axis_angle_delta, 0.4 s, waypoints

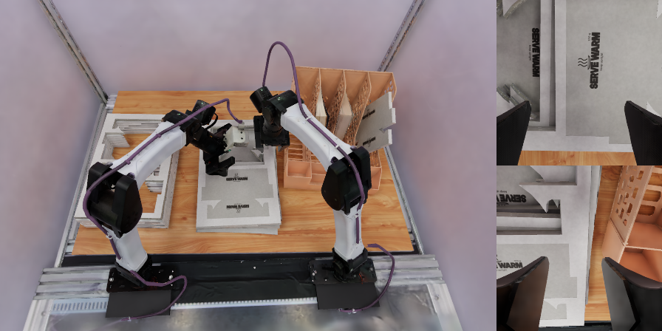R 373 -99 149, 31 0 -95, 3 -100 1, 52. L 327 50 147, 2 -62 -78, -100 -4 0, 84. Camera -139 5 936, 49 -3 -87, -4 -100 2

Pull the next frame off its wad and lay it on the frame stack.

right position: 0.2 -0.1 -6.2; rotation: 0.29 -0.52 -0.80 1.0; gripper: 5.2
left position: -0.5 -0.4 -6.1; rotation: -0.56 0.55 -0.62 1.3; gripper: 8.4
